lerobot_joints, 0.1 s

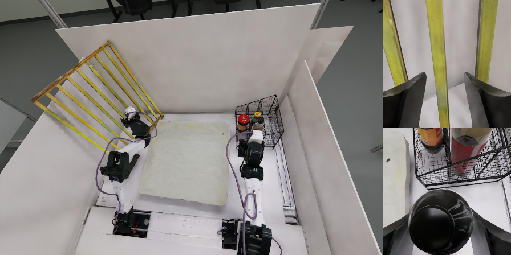R joints -7 74 53 -7 -1 0, 387 -344 193, 85 -9 -52, -11 -99 0, 65. L joints -6 130 90 70 -62 28, 563 404 247, 50 83 23, 86 -51 -2, 53. Camera -12 -196 1064, 51 17 -84, 9 -99 -14
{"right_j1.pos": -7.2, "right_j2.pos": 73.9, "right_j3.pos": 52.7, "right_j4.pos": -7.2, "right_j5.pos": -1.2, "right_j6.pos": 0.1, "right_grip.pos": 71, "left_j1.pos": -5.9, "left_j2.pos": 130.1, "left_j3.pos": 90.2, "left_j4.pos": 70.3, "left_j5.pos": -61.7, "left_j6.pos": 28.0, "left_grip.pos": 57}

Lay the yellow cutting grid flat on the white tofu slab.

{"right_j1.pos": -7.2, "right_j2.pos": 73.9, "right_j3.pos": 52.7, "right_j4.pos": -7.2, "right_j5.pos": -1.2, "right_j6.pos": 0.1, "right_grip.pos": 26, "left_j1.pos": -5.0, "left_j2.pos": 130.2, "left_j3.pos": 91.0, "left_j4.pos": 70.2, "left_j5.pos": -62.0, "left_j6.pos": 27.4, "left_grip.pos": 57}
